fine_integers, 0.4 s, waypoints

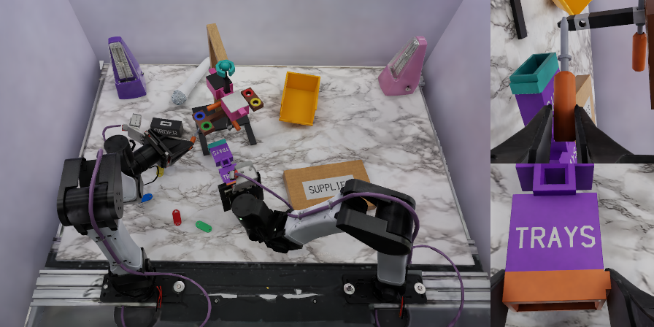R 260 76 71, 91 34 -24, 36 -93 3, 55. L 359 210 112, 72 -68 -13, -6 -25 97, 12. Camera -175 60 936, 50 -1 -87, 0 -100 1
25962,7632,7126,-22843,-4553,-17969,5500,35916,21005,11222,16844,5078,7644,1250

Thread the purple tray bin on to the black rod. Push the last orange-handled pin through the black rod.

30088,8112,5762,-21512,-6003,-17265,4263,35916,21005,11218,16845,5080,7643,0
